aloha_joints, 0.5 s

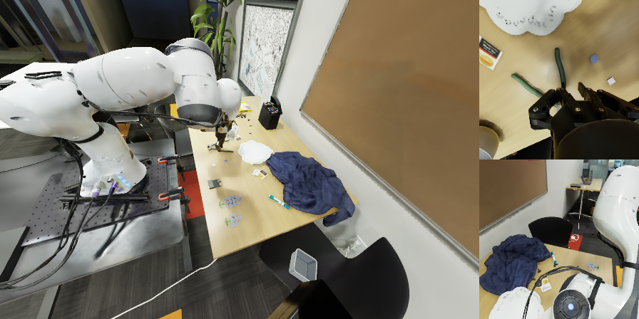R joints -28 71 45 -112 -84 139 -71, 475 224 44, -2 2 -100, -60 -80 0, 39. Camera 250 -507 754, 33 61 -73, 92 -37 10
[-0.485, 1.240, 0.787, -1.961, -1.463, 2.422, -1.234, 0.44]

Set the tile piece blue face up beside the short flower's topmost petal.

[-0.785, 1.193, 0.777, -2.148, -1.431, 2.563, -1.169, 0.55]
